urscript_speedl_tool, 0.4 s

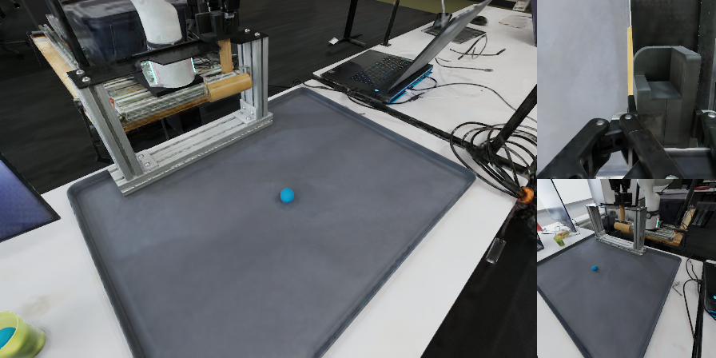R -98 174 633, 1 100 -3, -61 3 80, 44. Camera 487, 1 72 69, 100 -1 0

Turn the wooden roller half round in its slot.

speedl(in_tool([-0.001, -0.023, -0.002, 0.00, 0.00, 0.05]), a=5)
rq_move(245)
